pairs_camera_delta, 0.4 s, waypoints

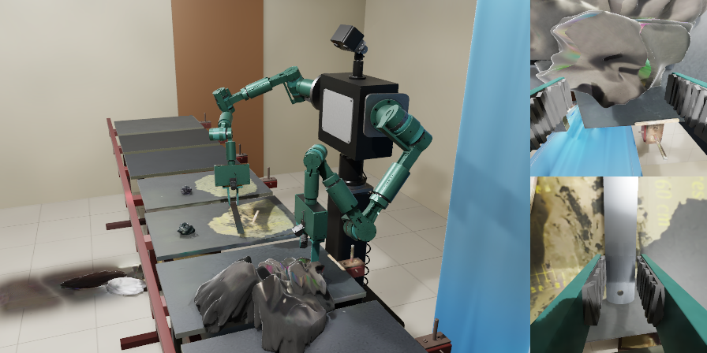R -138 111 2106, 4 99 11, -99 6 -16, 26. L 137 231 1512, 0 94 35, -31 -34 89, 80. Camera 863, 0 -94 -34

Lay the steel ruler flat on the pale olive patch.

R: position x=+0 y=-4 z=+14 rotation rx=+0.5 ry=+0.1 rz=-0.6 grip=-6 | L: position x=+0 y=+0 z=+0
